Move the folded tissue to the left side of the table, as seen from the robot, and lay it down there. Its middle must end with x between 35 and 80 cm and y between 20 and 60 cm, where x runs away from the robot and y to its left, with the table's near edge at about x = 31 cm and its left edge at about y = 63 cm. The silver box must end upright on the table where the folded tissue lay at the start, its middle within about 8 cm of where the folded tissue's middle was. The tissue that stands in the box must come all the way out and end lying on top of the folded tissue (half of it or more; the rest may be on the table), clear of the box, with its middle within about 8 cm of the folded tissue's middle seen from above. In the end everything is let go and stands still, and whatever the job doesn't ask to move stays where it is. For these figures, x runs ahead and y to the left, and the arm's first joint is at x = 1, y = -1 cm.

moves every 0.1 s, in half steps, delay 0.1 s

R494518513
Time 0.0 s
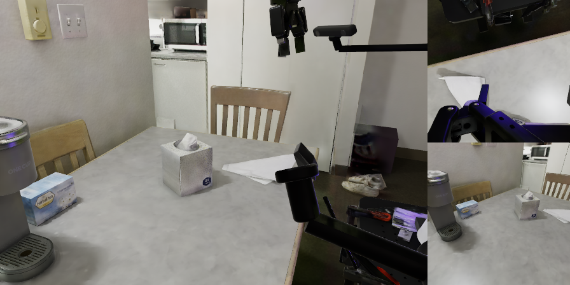C521 R546525448518597486443499418088e632448391

R486536527
R474568552500494500500
R469582565500488500500
R464596576501480498500
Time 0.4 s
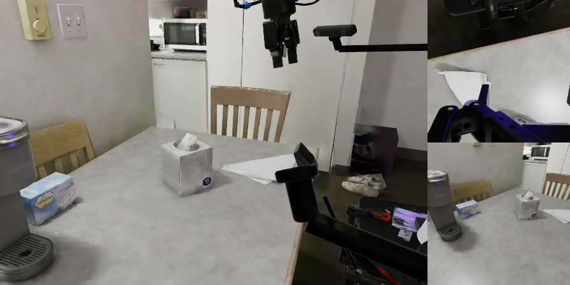C521 R543535455518597487445499416088e625448395

R460600579501474498500
R457602581500474500500
R459602582500474500500
R460600583500474500500
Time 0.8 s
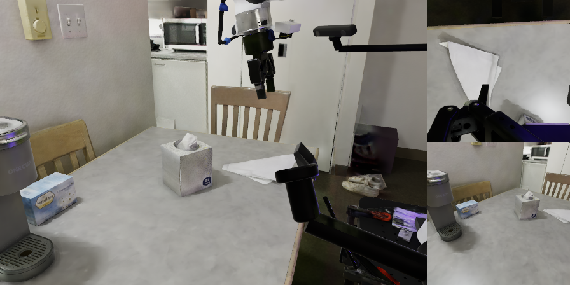C521 R535557471522597490461500408088e607451405

R458600580500474500500
R458600580500476500500
R458598578500478500500
R463582567500484500500
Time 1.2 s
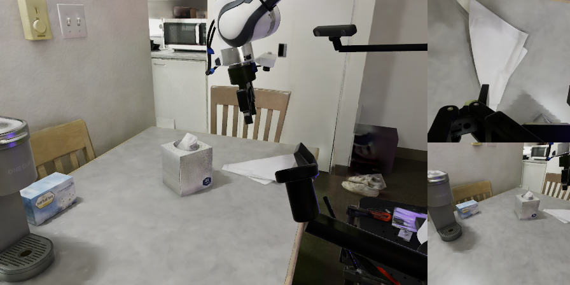C521 R527579488524597495480500402088e589461416

R469566554500492500500
R480536535
R486522520
R492506507
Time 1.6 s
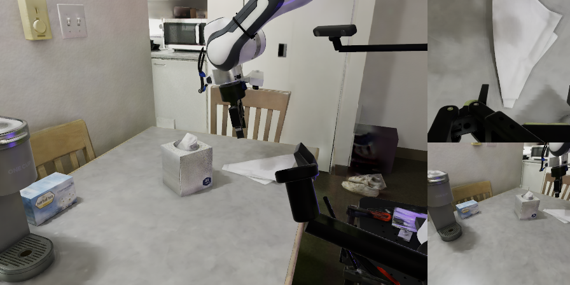C521 R522592498525597496485500401088e579470424

R495500502
hold
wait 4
R495520502500500504490
R489542504502500510490
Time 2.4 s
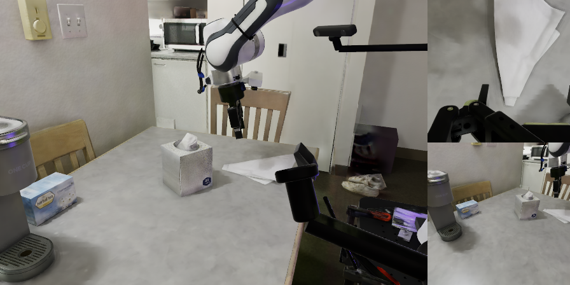C521 R521593498524597496485500401087e579471425

R482576510506502527492
R478592510506504540500
R485594509506502531500
R489592504502500514500
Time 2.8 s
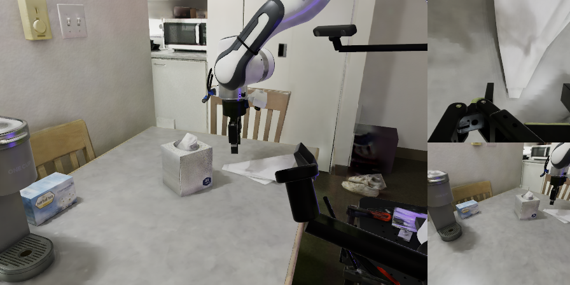C521 R518608500504600499483500401077e578474429

R482570501
R490548502
R502526505
R499520502
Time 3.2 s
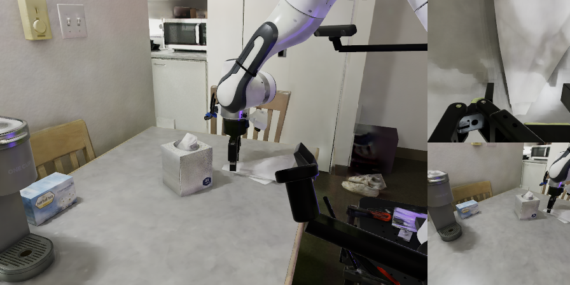C521 R516621500501600499483500401077e575480433

R497514501
R499504502
R499498502502500501460
R500498500502500501460
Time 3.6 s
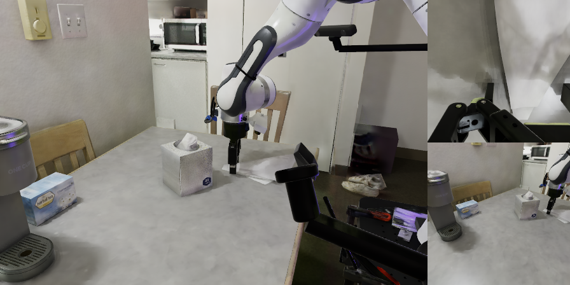C521 R516623500500600500483500401076e575482434

R500500500500500500460
R501500498500500500460
R500500500500500500460
R501500498500500500460
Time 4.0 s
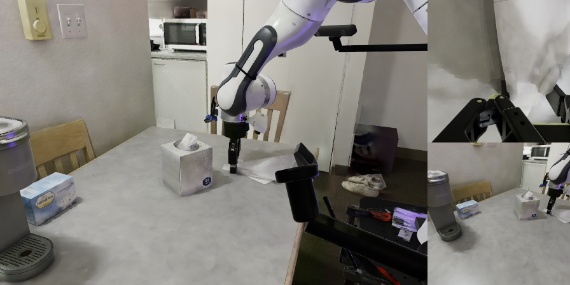C521 R516623501500600500483500401046e575481434

R501502498500500500460
R501502498500500500460
R500482500500500500460
R500464500
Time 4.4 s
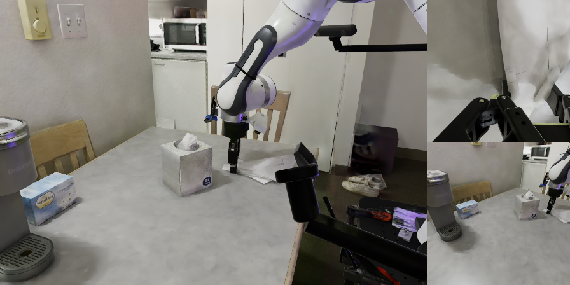C521 R516623501500600500483500401044e575480433

R502428501
R504410502
R504398500
R503398499
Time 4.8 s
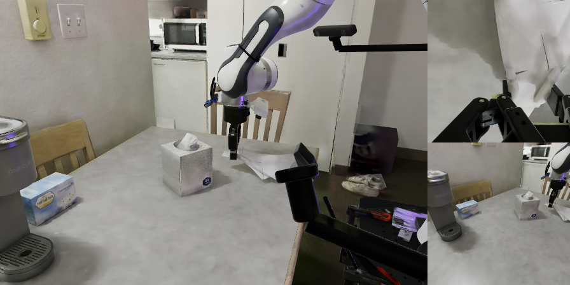C521 R516608500499600500483500401044e580474429

R502412501
R504426502
R503466503
R503492503
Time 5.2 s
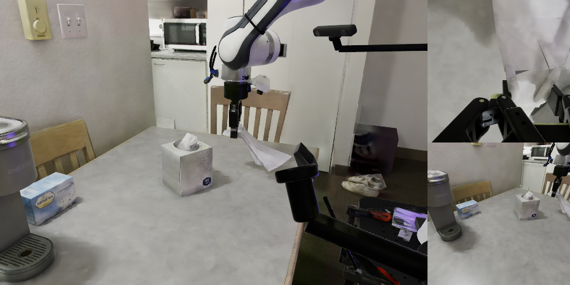C521 R516591500500600500483500401044e585466425

R500504504
R499500506
R499496506
R500498504
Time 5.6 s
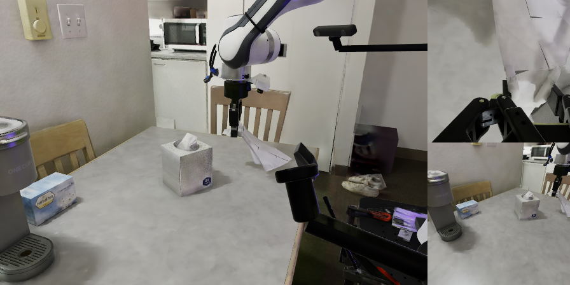C521 R516591500500600500483500401044e586466424

hold
hold
R500472500
R500448500
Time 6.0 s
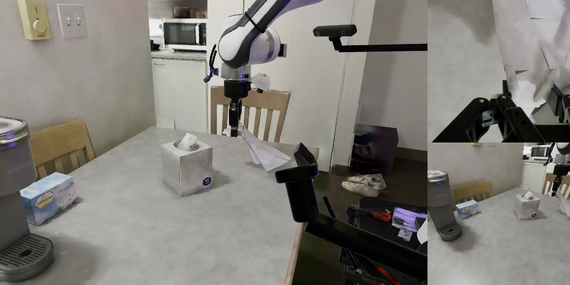C521 R516591501500600500483500401044e586465424

R496412479500498500490
R493398462498496499490
R482418424498492499490
R475444401500490500490
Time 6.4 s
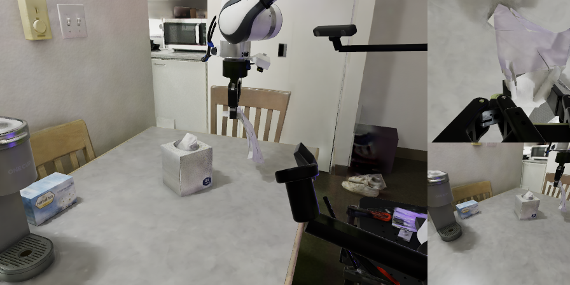C521 R514573495500600500486500401044e592460418

R467484378503488499490
R466498371502486501490
R465506368500486500490
R466506371500486500490
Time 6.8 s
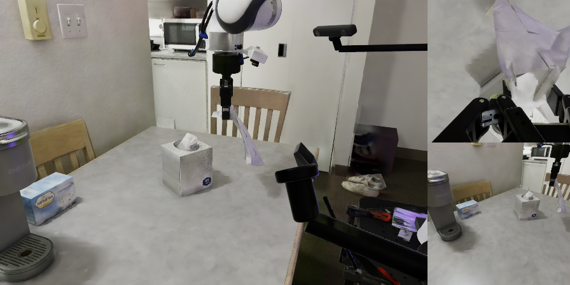C521 R507568469500600500496500400044e597454408

R464504370500486500490
R464504372502486501490
R465504372502486501490
R464504372500486500490
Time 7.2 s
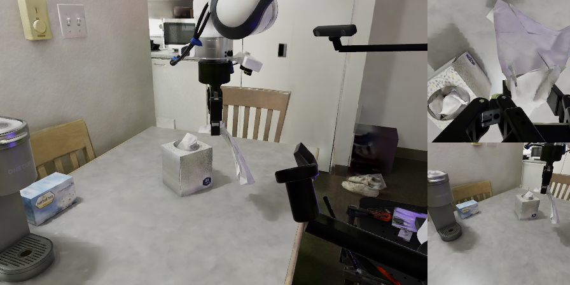C521 R498569441501600500507500400044e599453401

R464504372499484502490
R464504372499484502490
R461512377500488500490
R457520382500490500490
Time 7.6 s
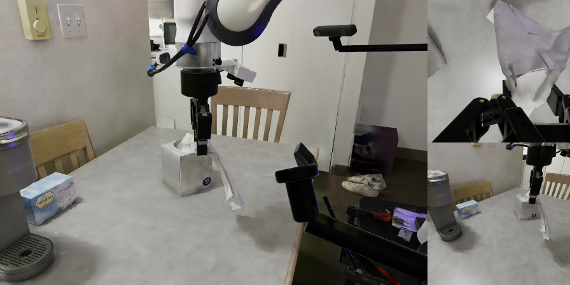C521 R491570413500600500519500402044e597453396

R452532412500494500490
R452542432500496500490
R440568453
R425590453
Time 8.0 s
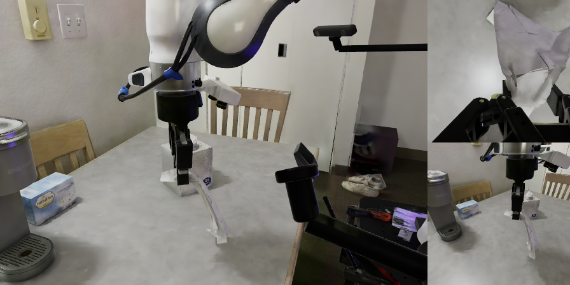C521 R481578394500600500523500403044e587458395

R418608459
R415606464
R418600467
R418598467
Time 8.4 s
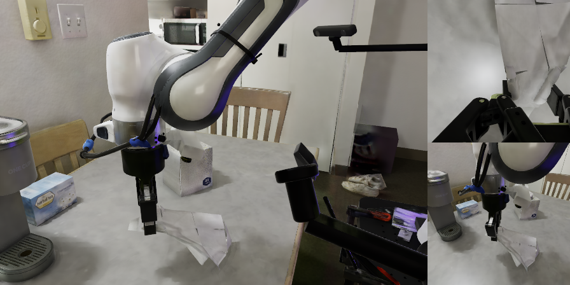C521 R465600385501600500524500403044e567472395

R433582474
R445564480
R464540488
R472532489
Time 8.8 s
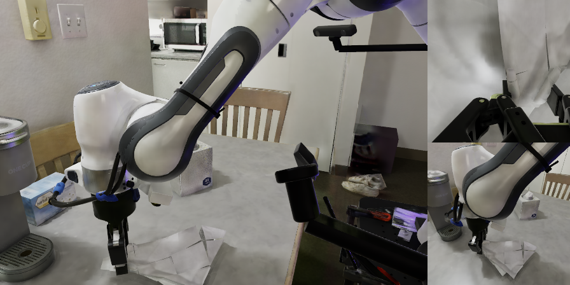C521 R453617380500600500524500403044e554489393

R485516495500500500540
R494504499500500500540
R502496501500500500540
R502496501500500500537
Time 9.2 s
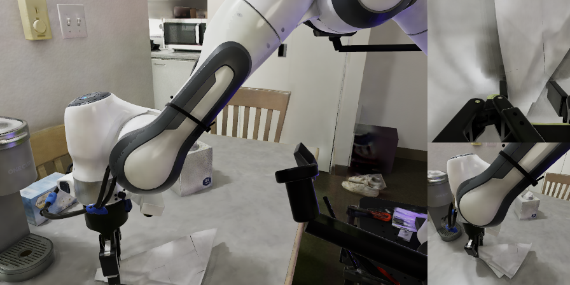C521 R450620379500600500524500403055e552494392

R502498501500500500528
R502498501500500500520
R502500501500500500511
hold
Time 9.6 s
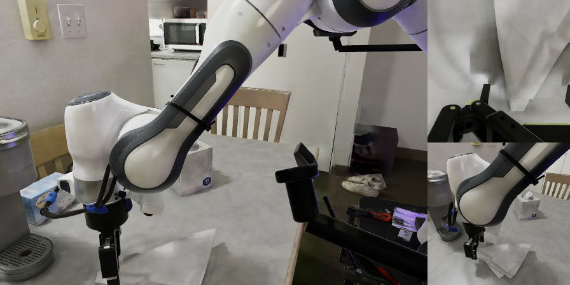C521 R450620379500600500524500403086e552493392

hold
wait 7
R501476498
R501450498
R505418509
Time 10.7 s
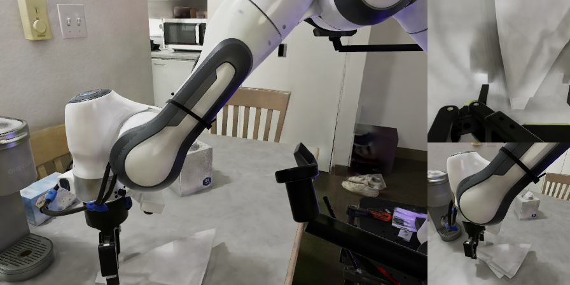C521 R450617379500600500524500403088e553491392

R511404518
R523420552499498497500
R532440576499496497500
R538462605500488496500
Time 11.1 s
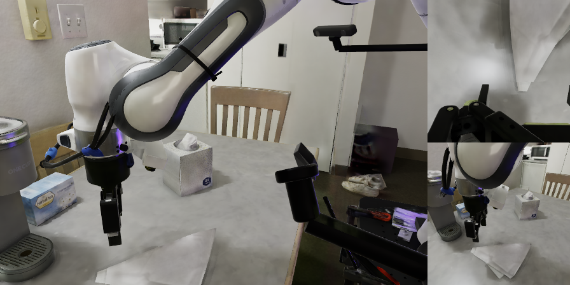C521 R453599387500600501524501403088e559481395

R542464611501482494500
R543462614502476490500
R541462613502472490500
R541464613502472490500
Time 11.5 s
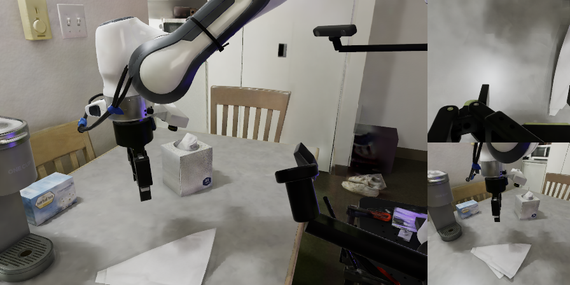C521 R461591411505600503539501408088e566474402

R542464616504474491500
R543462614504474491500
R541462613504472491500
R540464615506472492500
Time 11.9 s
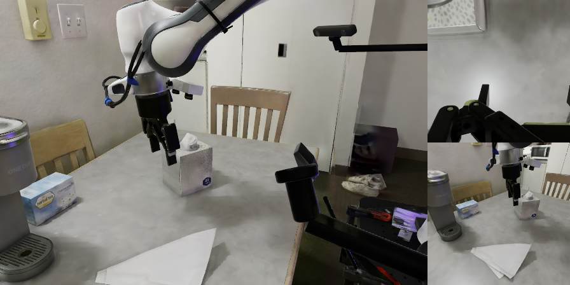C521 R470583437510599508557500418088e571471409

R540462617506472492500
R538464609505478494500
R537464609502484495500
R530472588502490496500
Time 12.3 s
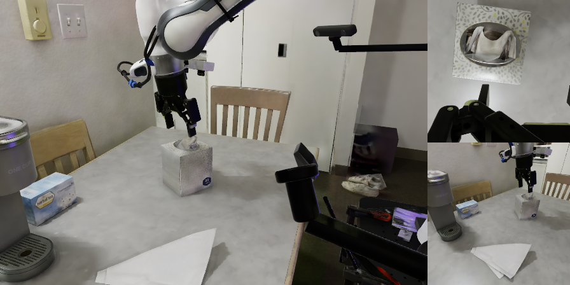C521 R479576461513598514571501429088e575469414

R522476567501494498500
R512486536
R508490521
R503496508
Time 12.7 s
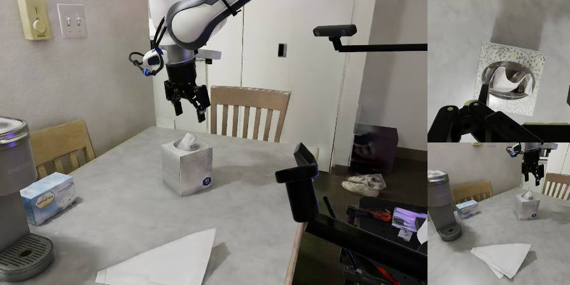C521 R483572474513598516573501432088e577468417

hold
hold
hold
hold
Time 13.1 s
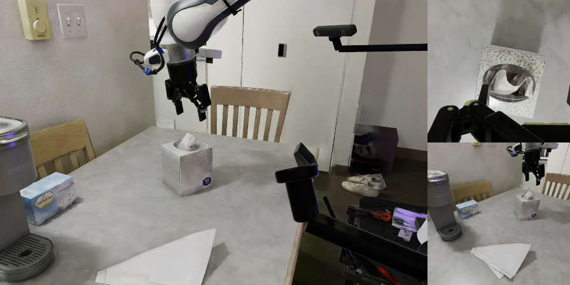C521 R483571475514598516574500432088e577468417

hold
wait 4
R501518503509500491492
R499534506519500482492
R494550508530500472494
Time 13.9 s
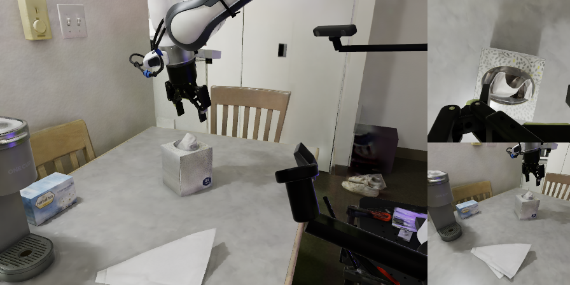C521 R484573475518597519574500432082e575470416

R495548511536500468500
R497544512524500480500
R497546507510500493500
R505536513
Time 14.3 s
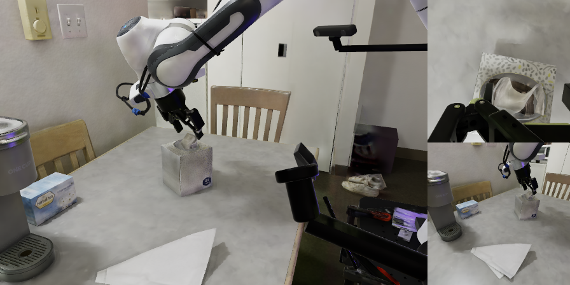C521 R483584476534587537574499433079e564480414

R501532507
R497518497502498501460
R498504499502500501460
R499498502501500503460
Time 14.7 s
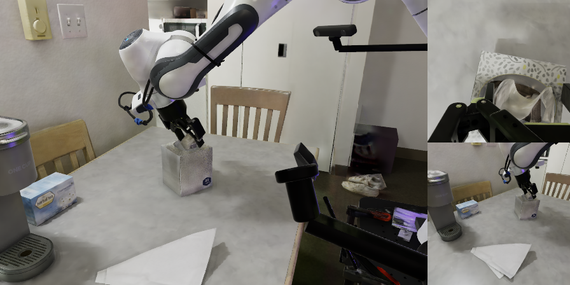C521 R483590477534586537574499433072e563482415

R502500501499500502460
R503502499500500500460
R503502499500500500460
R503502499500500500460
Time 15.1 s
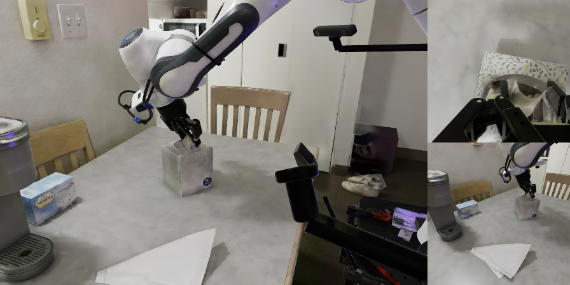C521 R483589477534586537574500433048e563482415

R503502499500500500460
R503476499500500500460
R500450500
R500416500
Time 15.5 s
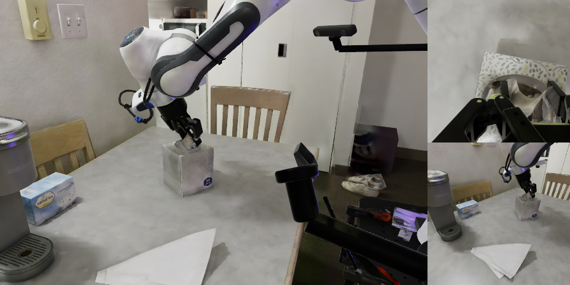C521 R483587477534586537574500433048e564481414

R498402499
R498402499
R498406499
R498446499
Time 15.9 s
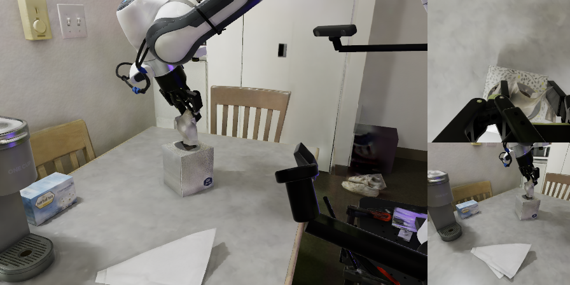C521 R484567477534586538574500433048e568475413

R496484498
R496508500
R496500500
R497492501
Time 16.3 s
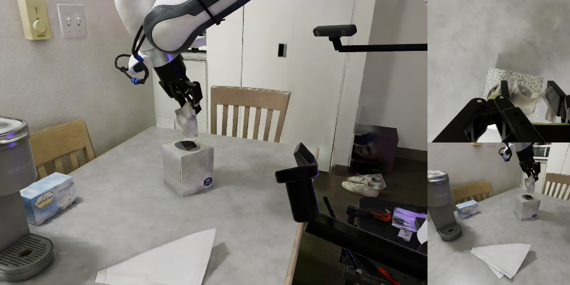C521 R484564477534586537574500433048e569474412

R497494501
hold
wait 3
R499484488
R498468475497500501490
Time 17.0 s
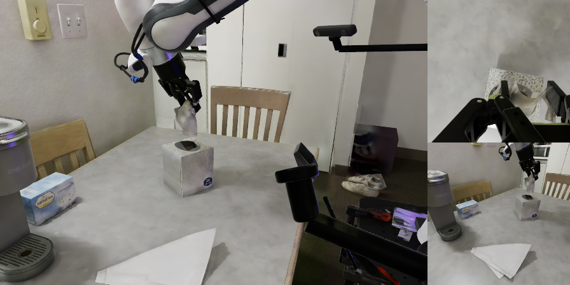C521 R483563477534586537574500433048e569473412

R498466437493498506490
R499480410489496510490
R500506384478490519490
R496522373469486525490
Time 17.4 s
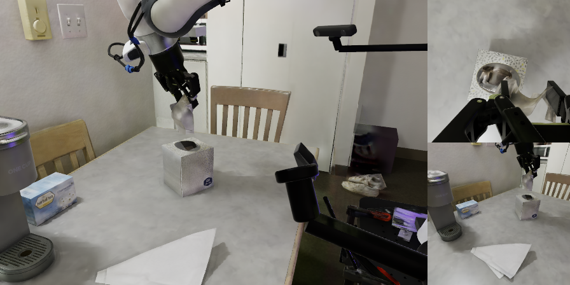C521 R482558462528590532576500435048e574468408

R499538377462486531490
R500546379459486532490
R497560380457484531490
R498560383458484529490
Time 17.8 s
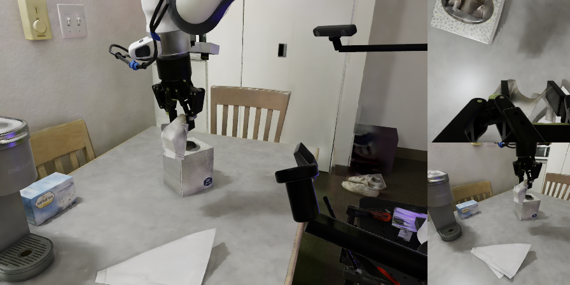C521 R480566436506600507583499444048e585459404

R495566384457484527490
R496566386455486526490
R496568388456486524490
R493568389457486522490
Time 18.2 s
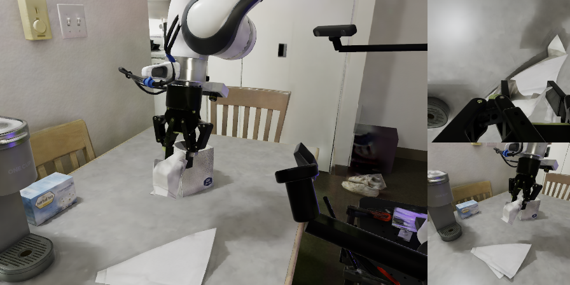C521 R479579411488596475589499455047e587458404

R493568394468490516490
R492566402477494512490
R494564430490498507490
R496562454
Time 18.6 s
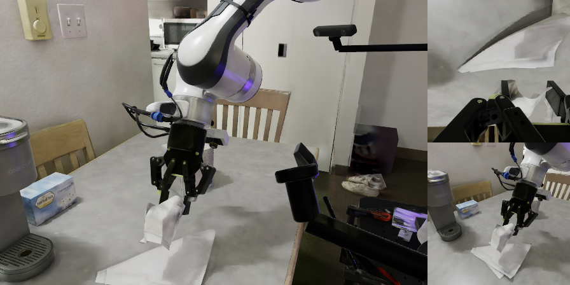C521 R478594389482587454592499461047e581463408

R497560481
R498558486
R497546497
R497534501
